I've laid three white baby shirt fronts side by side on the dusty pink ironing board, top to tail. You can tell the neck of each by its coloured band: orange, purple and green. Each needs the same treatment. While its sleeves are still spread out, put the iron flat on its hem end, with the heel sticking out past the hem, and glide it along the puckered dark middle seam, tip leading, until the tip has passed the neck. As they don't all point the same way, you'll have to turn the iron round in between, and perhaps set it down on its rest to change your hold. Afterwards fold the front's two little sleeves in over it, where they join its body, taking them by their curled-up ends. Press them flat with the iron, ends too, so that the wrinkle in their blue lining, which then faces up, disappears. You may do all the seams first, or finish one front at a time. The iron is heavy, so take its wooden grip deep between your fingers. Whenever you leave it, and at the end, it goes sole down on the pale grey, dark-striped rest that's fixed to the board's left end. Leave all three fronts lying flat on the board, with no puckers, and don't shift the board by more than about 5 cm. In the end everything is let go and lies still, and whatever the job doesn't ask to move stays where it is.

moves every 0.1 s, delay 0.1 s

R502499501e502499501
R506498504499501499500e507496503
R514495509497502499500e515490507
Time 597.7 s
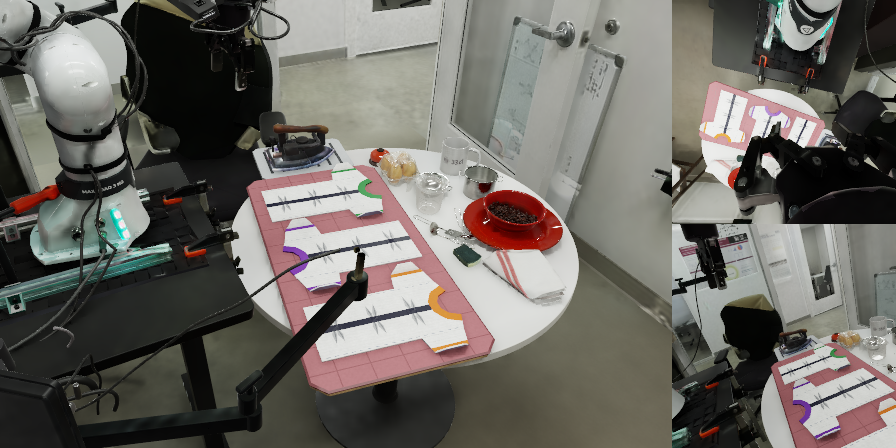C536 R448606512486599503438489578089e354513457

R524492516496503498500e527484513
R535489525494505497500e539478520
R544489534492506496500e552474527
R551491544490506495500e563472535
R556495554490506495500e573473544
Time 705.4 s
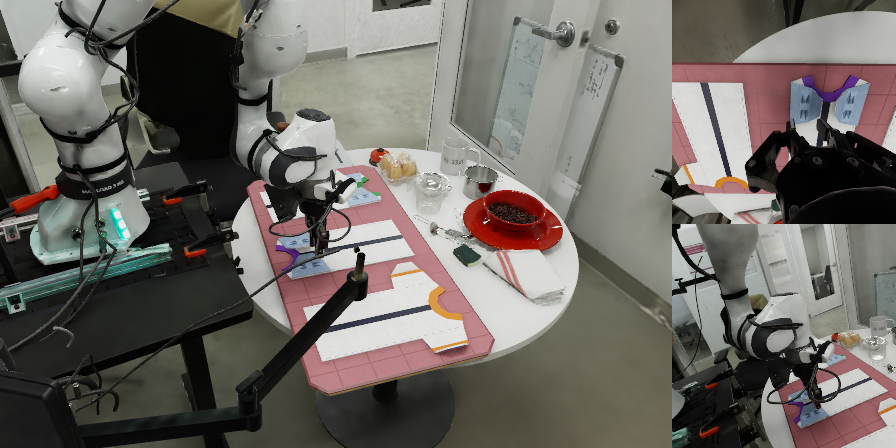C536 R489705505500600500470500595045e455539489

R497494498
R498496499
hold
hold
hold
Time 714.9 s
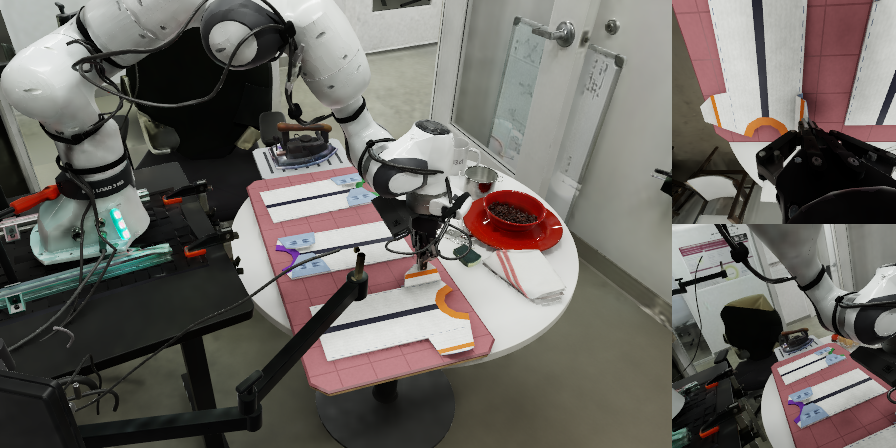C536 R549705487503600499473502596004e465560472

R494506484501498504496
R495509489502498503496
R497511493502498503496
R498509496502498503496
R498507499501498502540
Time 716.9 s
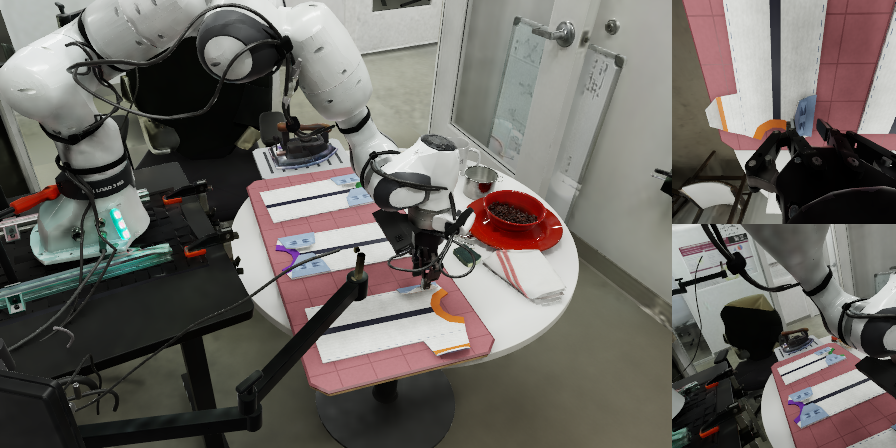C536 R549707483500600500471500596044e466562467

R498484499
R497488498
R495492498
R494493498
R494494498
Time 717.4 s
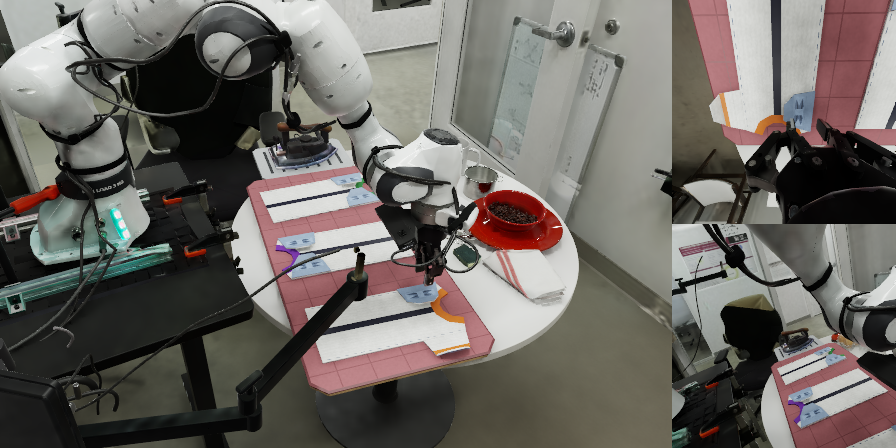C536 R550705482500600500471500596044e465560467

R494494499
R494495499
R495496500
R497498500
hold
hold
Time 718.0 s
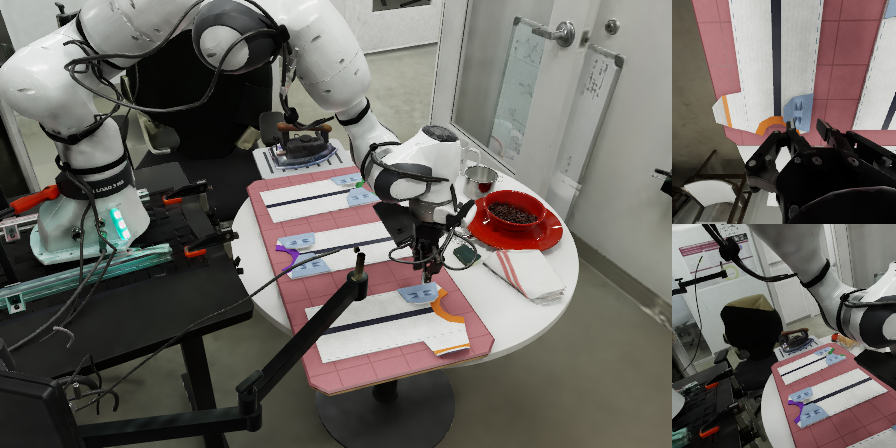C536 R548703482500600500471500596044e464559467

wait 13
R504498493
R506495485
R511494472
R513494461
R510496468
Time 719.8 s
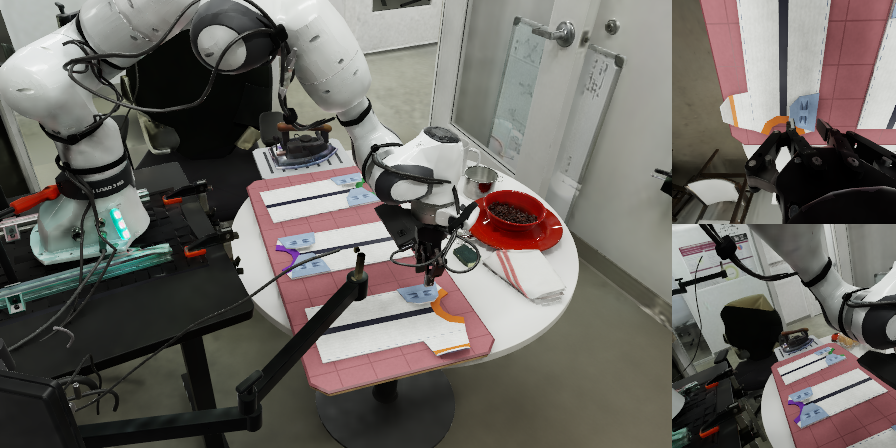C536 R550702476501600499472501596044e464559465

R510498466
R511501466
R513502464
R515504460
R515505457502500501500
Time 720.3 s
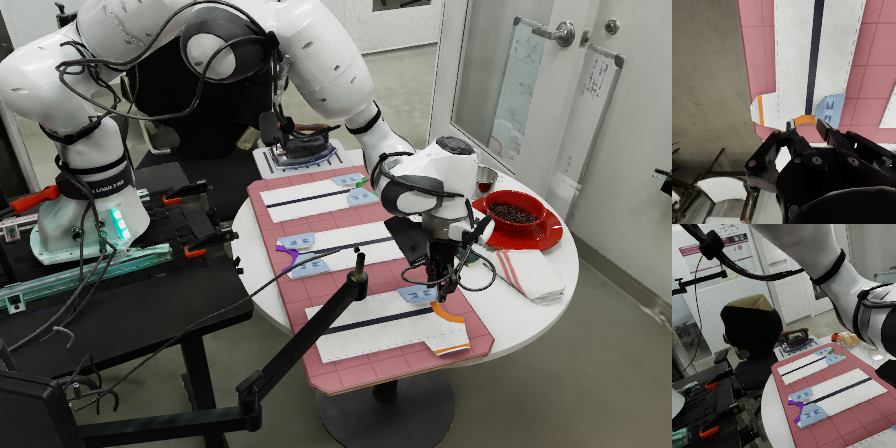C536 R554700461501600499472502596044e463560459

R516505456
R513505470
R513508471
R514511472502500502500
R515513470
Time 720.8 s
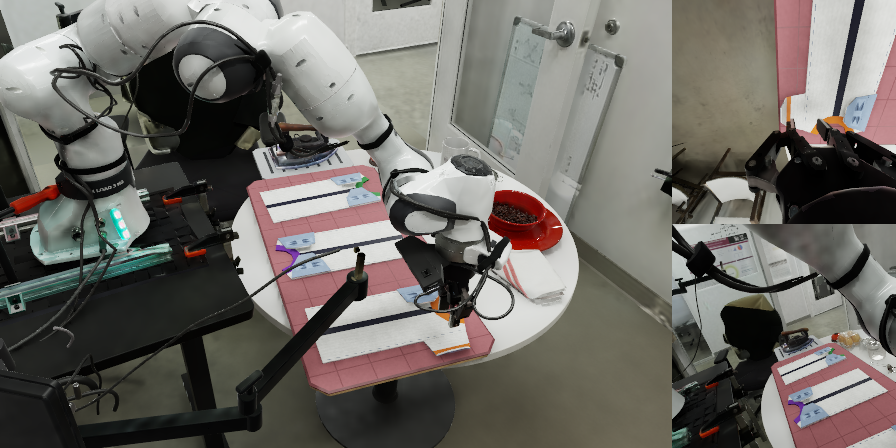C536 R558701446501600499472502596044e463566453

R514520475
R511525483
R508527490502501501500
R506525497
R505521499
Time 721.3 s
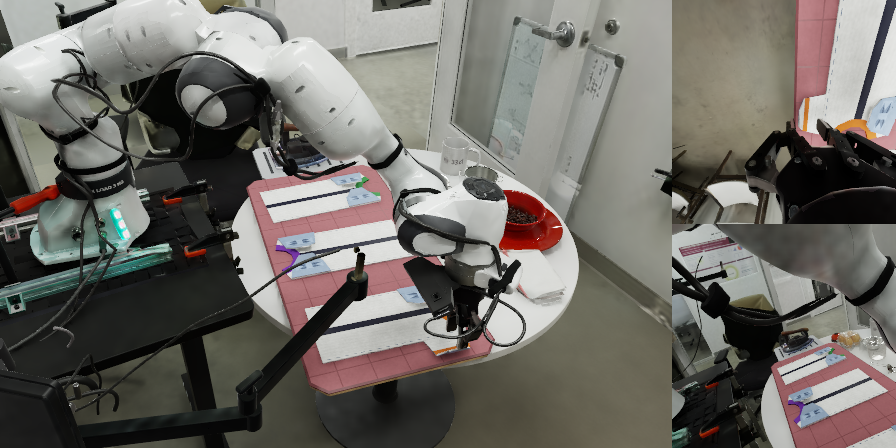C536 R561708439501600499473501596044e464574451

R505517500
R504512501
R504511502
R503510502
R503509503
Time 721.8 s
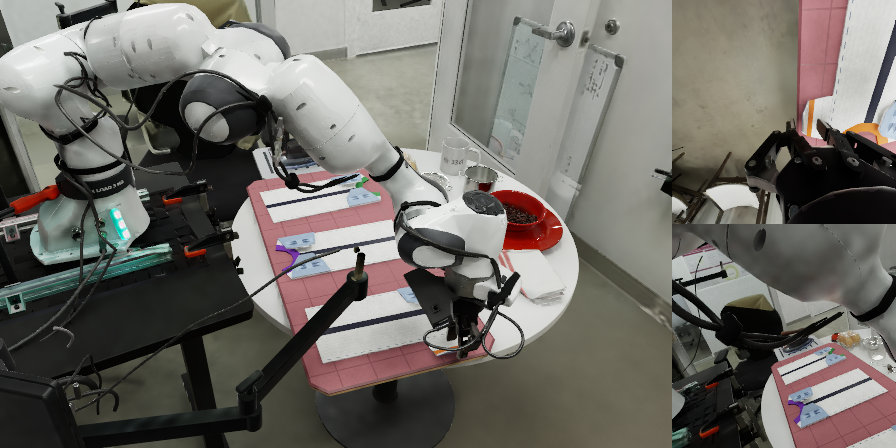C536 R561712438501600499473501596044e464579451

R503509503
R502509503
R502507502
R502505502
R502504502
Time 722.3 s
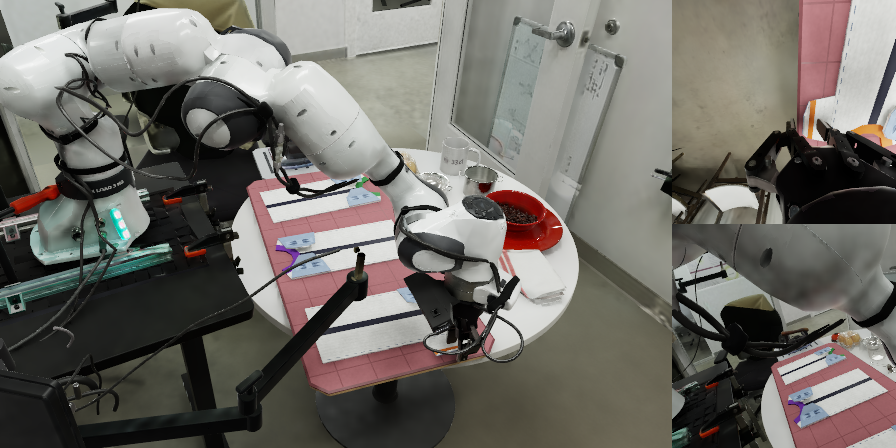C536 R561714438501600500473501596044e465582451

R502503502
R501503502
R501502502
R501502502
hold
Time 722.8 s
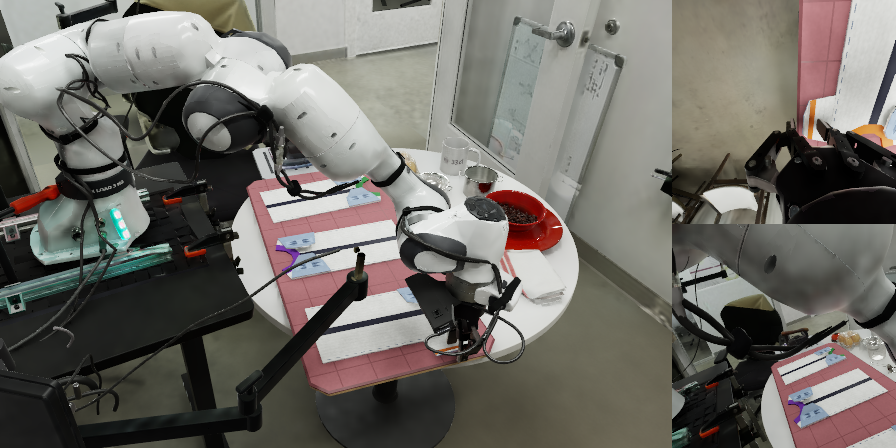C536 R562715439500600500473500596044e465583451

hold
hold
hold
hold
hold
R498499504500499500478
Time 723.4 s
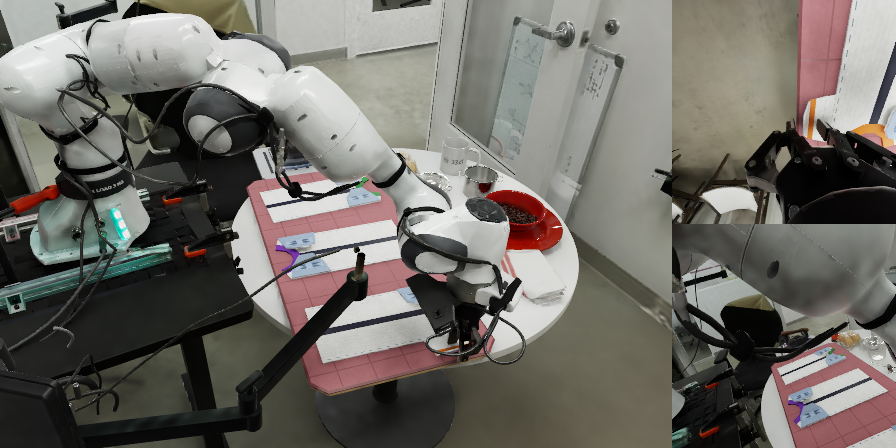C536 R562715439500600500473500596044e465584452

R497499509500498500478
R497499508500498500460
R496499507499499500469
R495499503499499500479
R495499501499500500489
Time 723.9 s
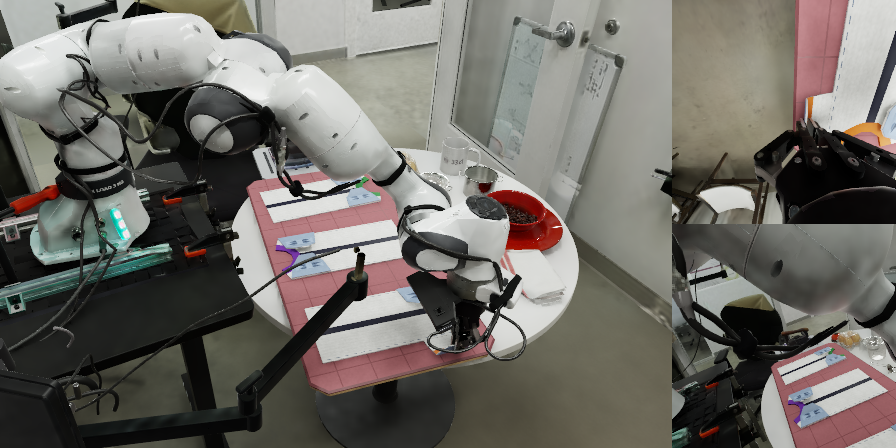C536 R562715441500600500471500596004e465584452

R495499500
R495499500
R495499500
R496498499
R497497498
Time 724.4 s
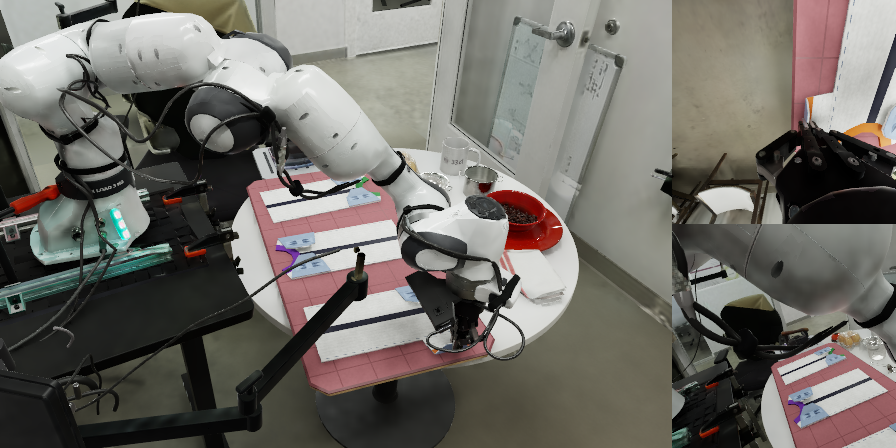C536 R562716442499600501471499596004e465583452

R498497498
R499497497
R500493498
R501489499
R501482503
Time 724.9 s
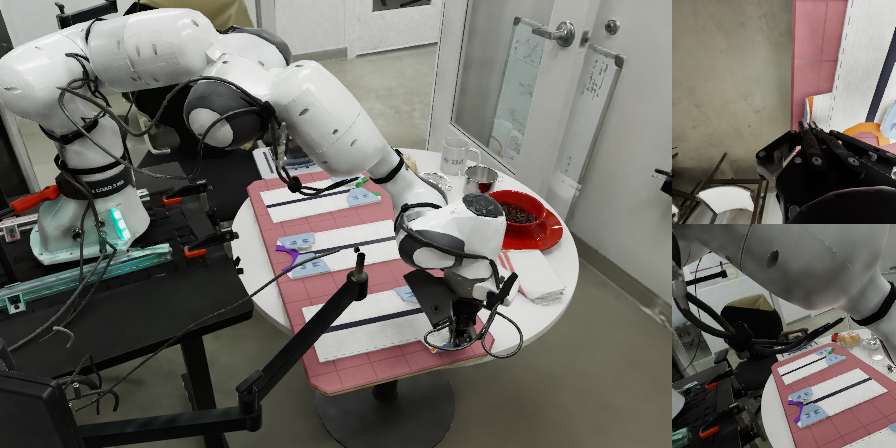C536 R561714442500600500471500596004e465580452

R500477506
R498474512
R497474517
R495478525
R494482531
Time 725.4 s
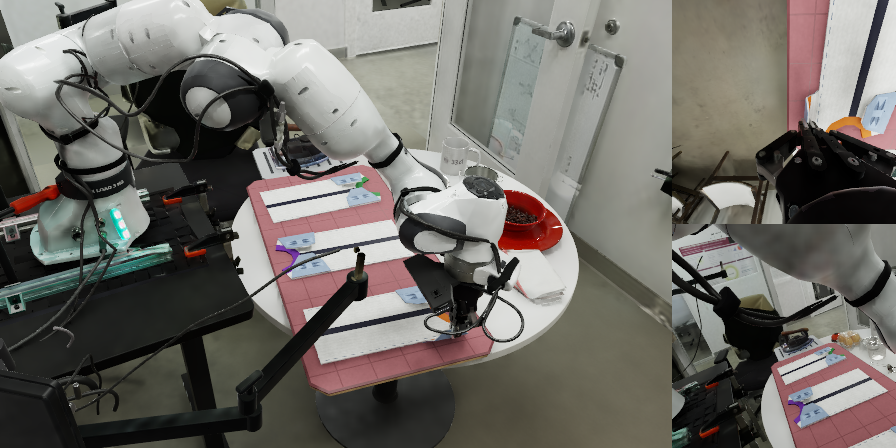C536 R560706445500600499472500596004e464573453

R493490535
R493496536
R494504534
R496509529
R499509521
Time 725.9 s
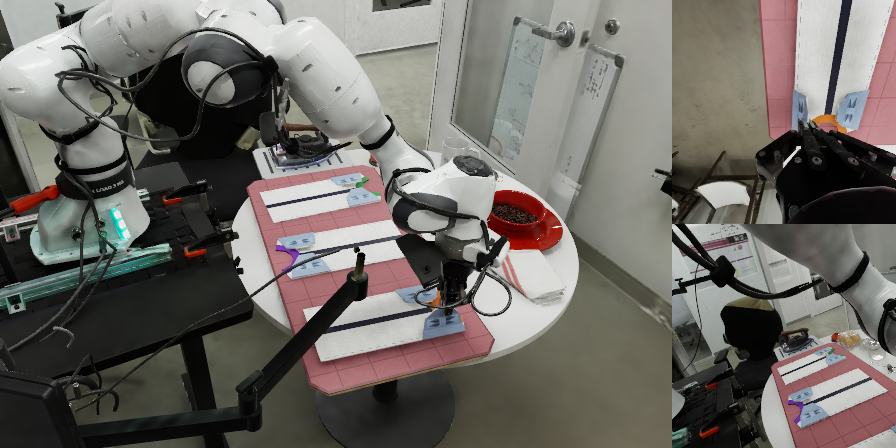C536 R557705457499600500472500596004e464567457

R501510515
R503510510
R505509506
R506507504499499498540
R507506503499499498540
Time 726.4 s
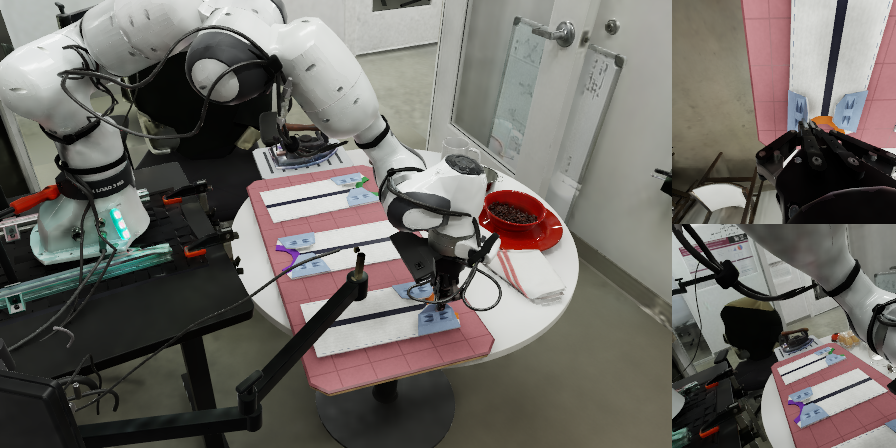C536 R555707461499600500472499596006e465567458

R508505502499499499538
R508505502499500499529
R508504502499500499519
R508504502500500499510
R508504501
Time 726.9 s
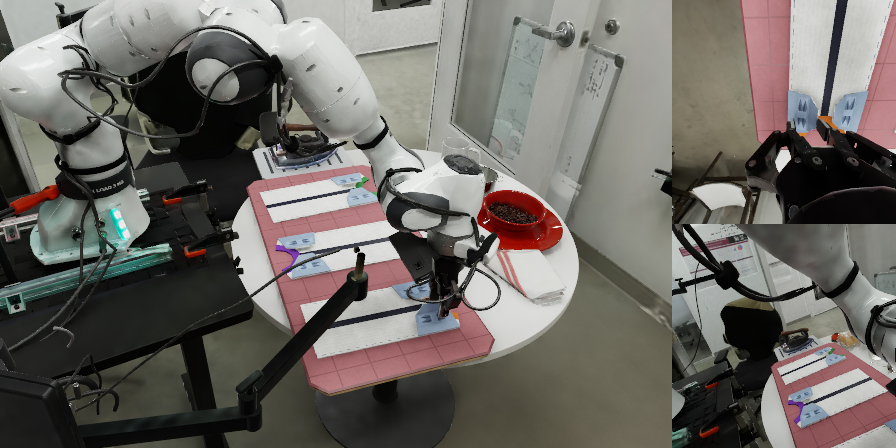C536 R555707461499600500471500596045e465567459

R507504500
R506504499
R504503499
R502501500
hold
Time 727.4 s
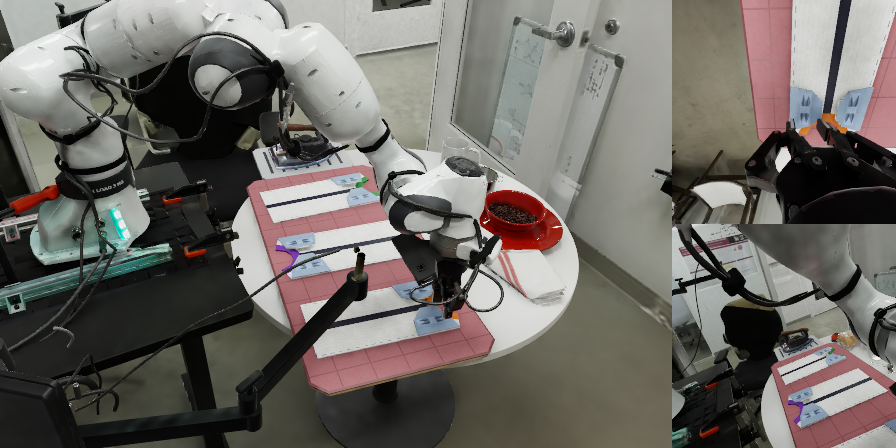C536 R557708461500600500472500596045e465569459

R499499501
R498489501
R498480502
R497481501
R496483501
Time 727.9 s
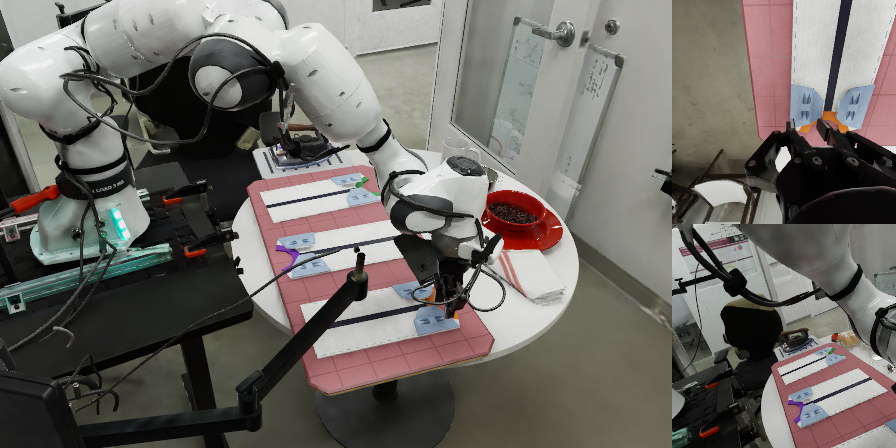C536 R559707461502600500472501596045e465569459

R492488500
R490491501
R489493501
R489493501
R489493501
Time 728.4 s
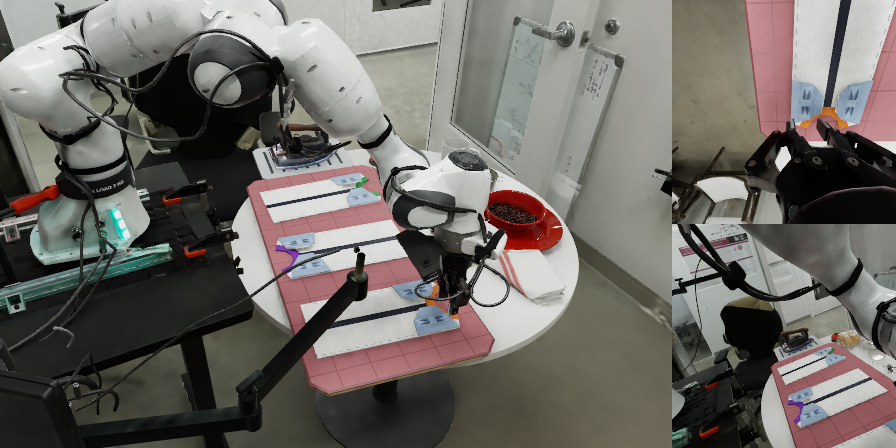C536 R559705461502600500472501596045e465567459

R491494501
R493495500
R496497500
hold
hold
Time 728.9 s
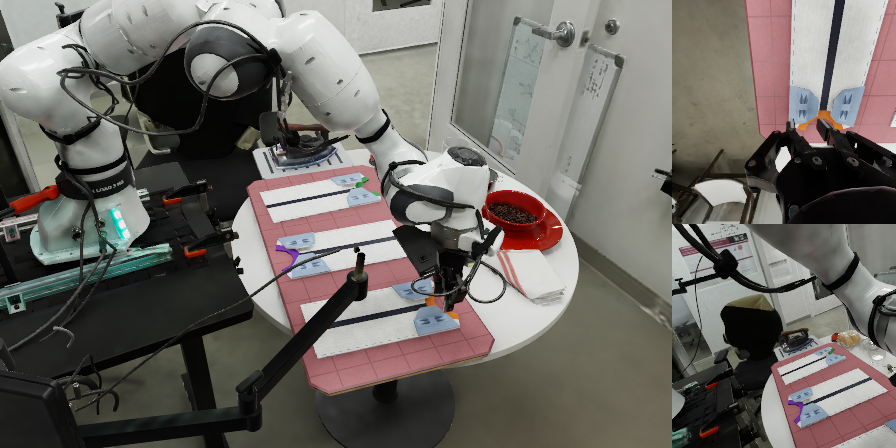C536 R556703461500600500471500596045e465565459

R501502500
R502502501
R502502501
R502502501
R502502500
R502502500
R502502500
R502502500
R502502500
R502502500
R502502500
R502502500
R503501500
R503501500
R503500500
R503500500
R502500500
hold
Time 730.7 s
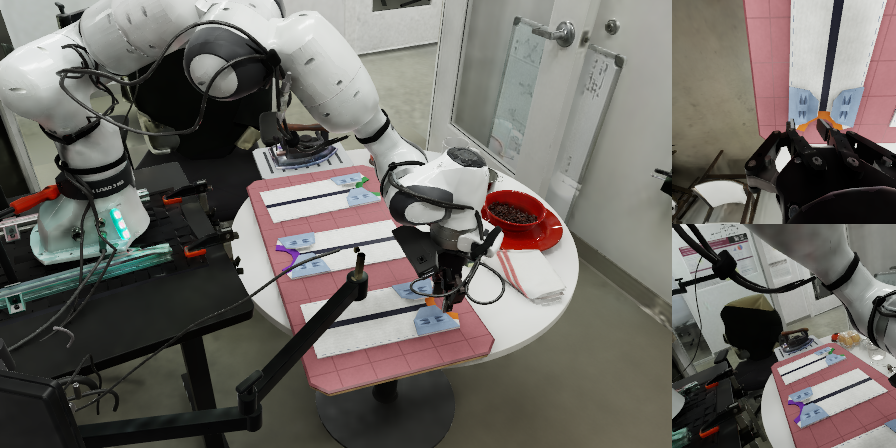C536 R556703461500600500472500596045e465565459

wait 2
R502499507e501500504
R505497525e503499513
R509493554e505498527
R511488587e507496543
R508483620498500500500e507494559
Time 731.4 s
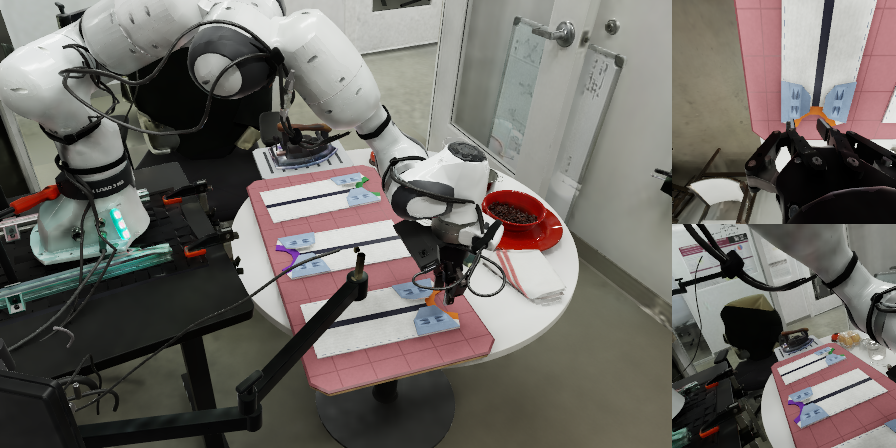C536 R559702473501600502470498595045e465565465

R500478647e505491573
R495482608497501502500e501492556
R485478616496502502500e496489561
R472473628496502502500e490487566
R455468655496503502500e482484578
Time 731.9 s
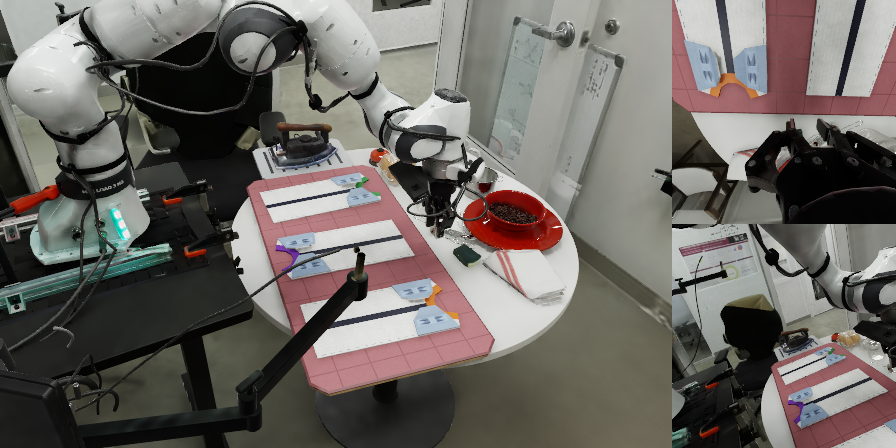C536 R558697525502600503468498595045e466564488

R460473618496502502500e484486561
R444470628496502502500e477485566
R428469631496503501500e469484566
R444476591496503501500e476487548
R425473604495502501500e468486554
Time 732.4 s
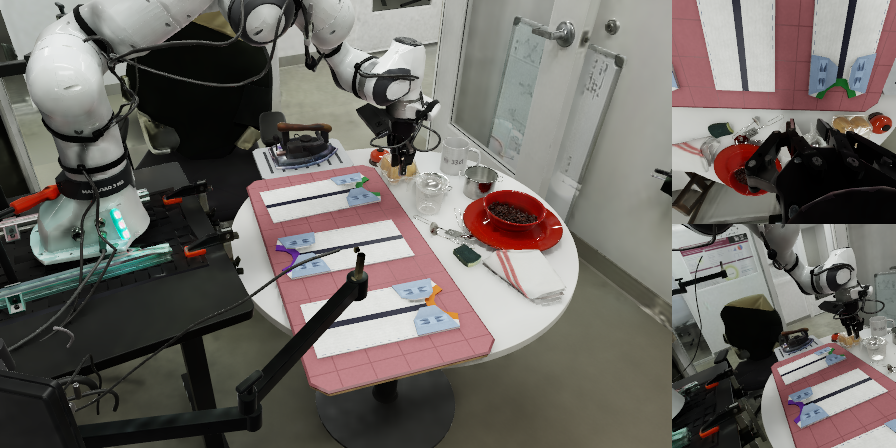C536 R536688582501600504467497594045e458562512

R410471608495503501500e461486555
R431476576496503501500e469488540
R416474582496503500500e462487542
R408474577496503500500e459487540
R399473575496503500500e455487539
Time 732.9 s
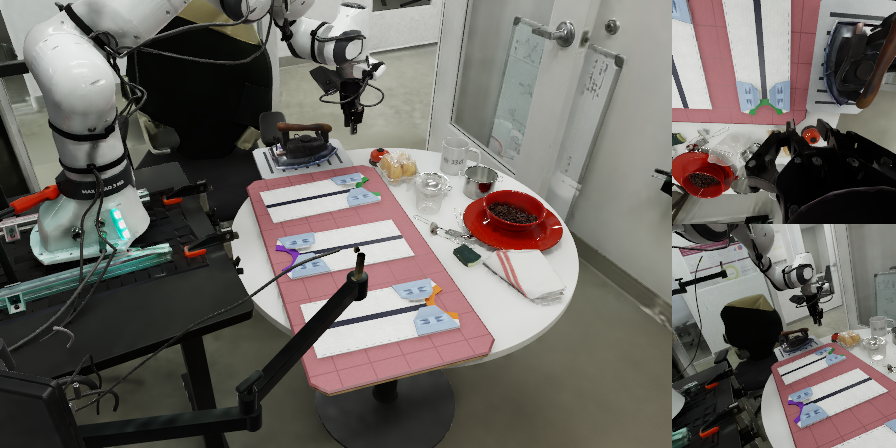C536 R504681621500600504466496594045e445559531

R399474567496502500500e455487536
R415477549495502500500e462488527
R446483526495503499500e474490516
R478488505496504499500e487492506
R499493492496504499500
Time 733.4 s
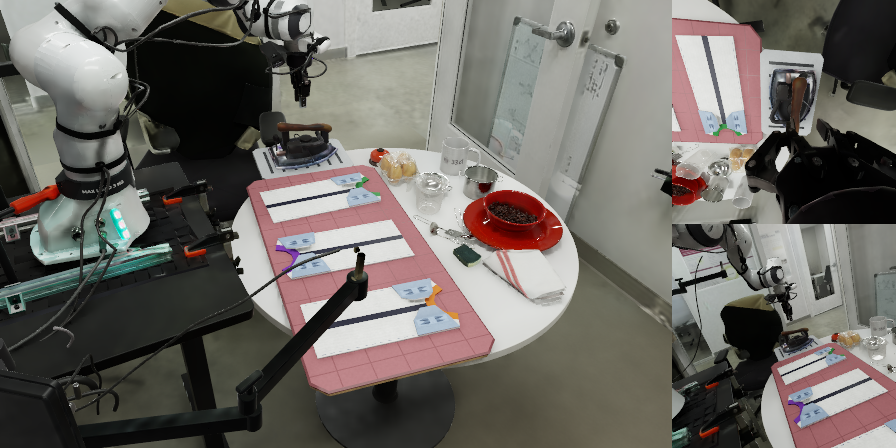C536 R471674645499600503465497594045e433558542

R508495486496504499500
R507495487496504499500
R504494488496503500500
R502494490496503500500
R501494492497502500500
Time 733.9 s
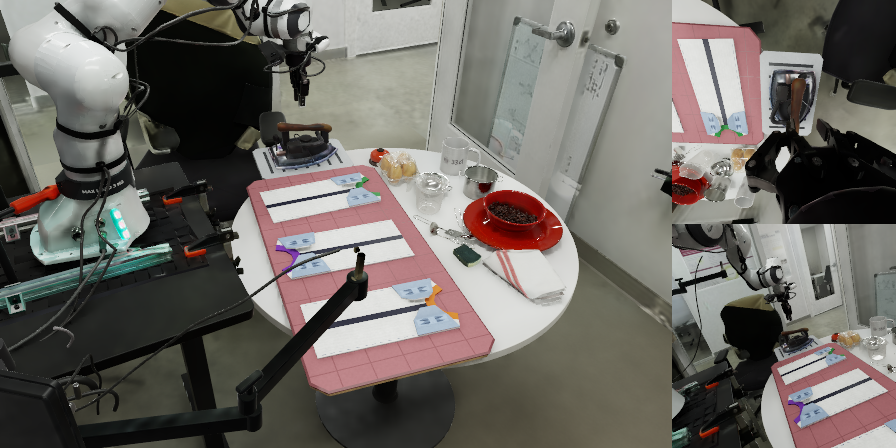C536 R473674643499600501466499594045e433557542

R501495494
R500497496
R500500497
R499501498
R499502498
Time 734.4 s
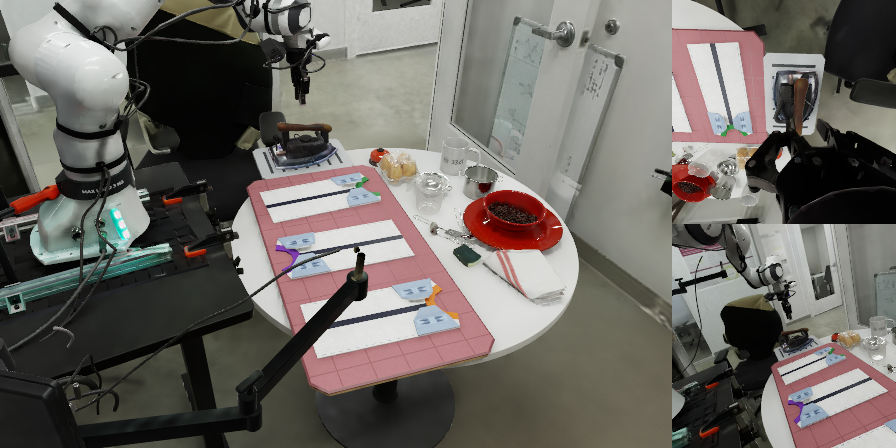C536 R474673641499600499468500595045e432556542

R498502499
R498501499
hold
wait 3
R500509501501500499517
R500519502501500499517
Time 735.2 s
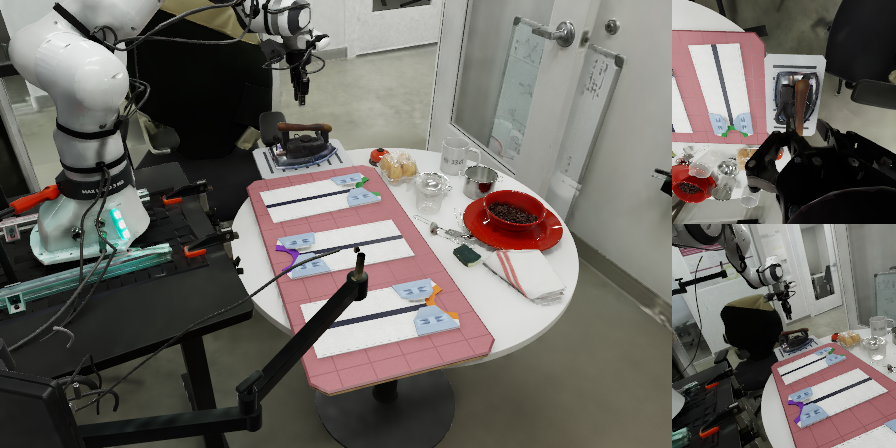C536 R473673641499600499468501595047e432557542

R500534503501501499515
R502546505501501499505
R502544508
R504544510
R506539513503500498500
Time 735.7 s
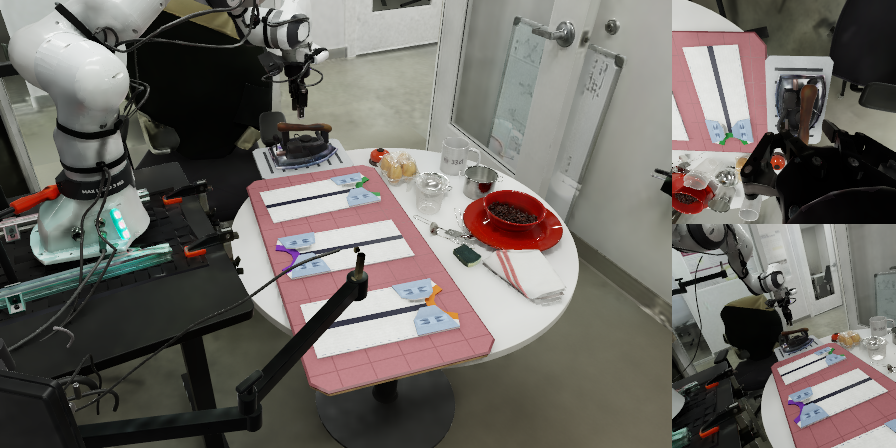C536 R471685638498600497468502595062e433561543

R507535515503500498500
R507527515503500498500
R508525514502500498500
R508522514502500497500
R508521514502500497500
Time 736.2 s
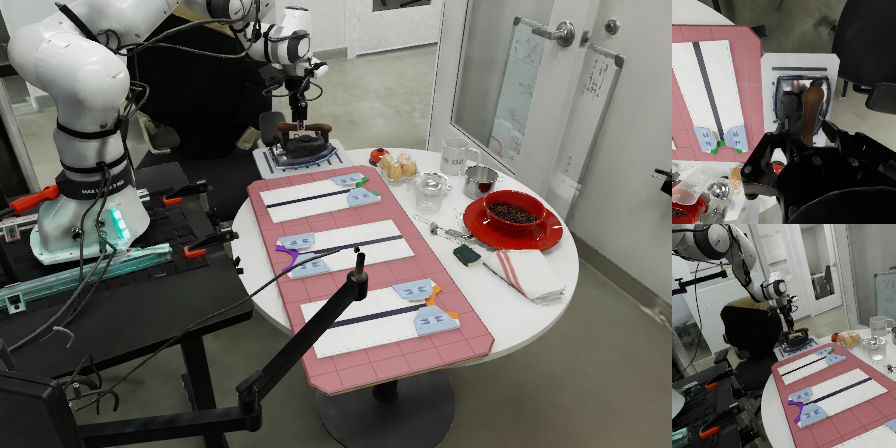C536 R471693639498600498469501595062e433567545

R507519513502499497500
R507519513502499498500
R507518512502500498500
R508518512502500498500
R508517511502499497500
